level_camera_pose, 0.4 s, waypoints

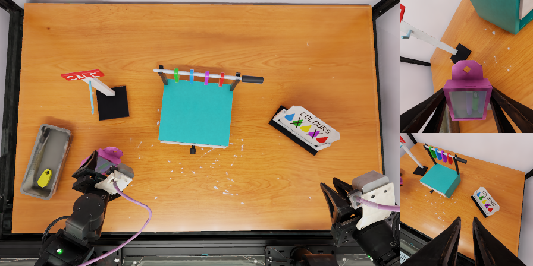R 258 474 -64, -25 72 65, 94 0 35, 18. L -238 667 -21, -2 58 81, 64 63 -44, 66. Camera 755, 2 100 8, 100 -2 0
R565618234475572565594500535018 L441667245498558581564563456066

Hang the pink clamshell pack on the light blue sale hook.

L441653259493527596595532498061
